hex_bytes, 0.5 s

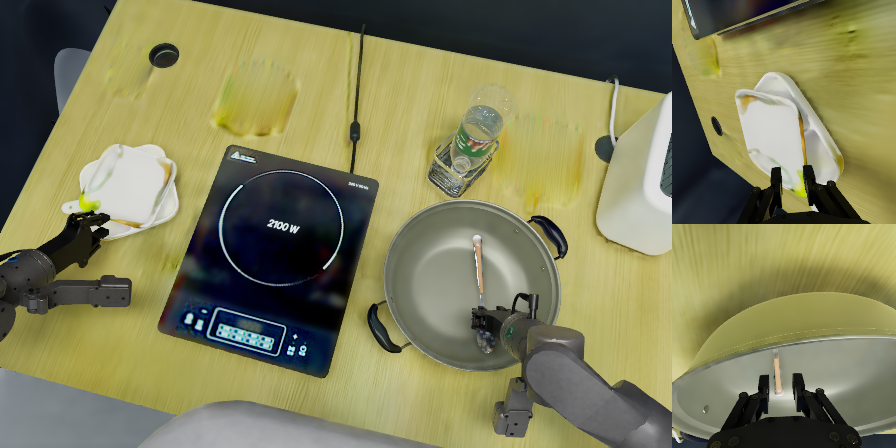R 243 819 163, 1 91 41, -100 0 2, 22. L -384 806 304, 25 67 70, -26 74 -62, 21. Camera 884, 0 93 36, 100 0 0

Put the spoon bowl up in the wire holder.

800800800800800800B0B7698577DC79B7EC770B7E
